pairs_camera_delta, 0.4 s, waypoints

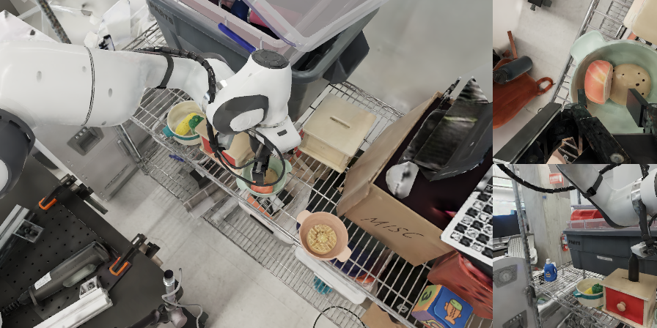R 40 25 895, -1 63 78, 23 -75 62, 46. Camera 891, -1 -46 -89

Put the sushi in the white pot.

position x=+4 y=+31 z=+40 rotation rx=+2.9 ry=+0.2 rz=+3.2 grip=-1
